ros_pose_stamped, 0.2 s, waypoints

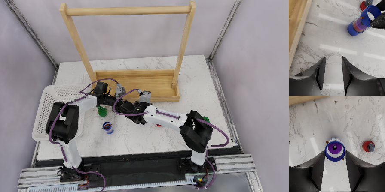R 276 -42 93, 60 -19 -78, -27 -96 2, 39. L 340 59 56, -2 -89 -46, -93 -15 33, 30. Camera -105 -36 965, 50 -2 -87, -6 -100 -1
right_pose: {position: {x: 0.2759, y: -0.0420, z: 0.0932}, orientation: {x: 0.935, y: -0.123, z: 0.328, w: 0.056}}
right_gripper: {position: 0.0394}
left_pose: {position: {x: 0.3401, y: 0.0589, z: 0.0562}, orientation: {x: 0.703, y: -0.486, z: 0.287, w: 0.433}}
left_gripper: {position: 0.0301}

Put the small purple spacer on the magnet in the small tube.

right_pose: {position: {x: 0.2981, y: -0.0303, z: 0.0978}, orientation: {x: 0.930, y: -0.095, z: 0.351, w: 0.056}}
right_gripper: {position: 0.0291}
left_pose: {position: {x: 0.3401, y: 0.0587, z: 0.0561}, orientation: {x: 0.703, y: -0.486, z: 0.287, w: 0.433}}
left_gripper: {position: 0.0308}
